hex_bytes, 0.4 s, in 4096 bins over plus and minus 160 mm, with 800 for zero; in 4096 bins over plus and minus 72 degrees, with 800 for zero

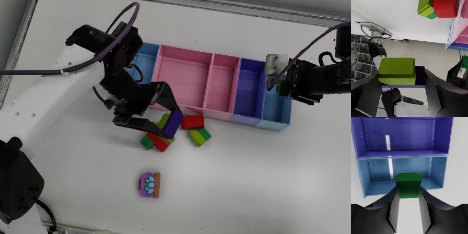R 278 616 232, -44 86 25, 17 -20 97, 31. L -15 590 141, 54 73 -41, 44 17 88, 63. Camera 746, 0 97 25, 100 0 0

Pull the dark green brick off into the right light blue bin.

73370A93784D7EF82DFFF800800800800800800C1E
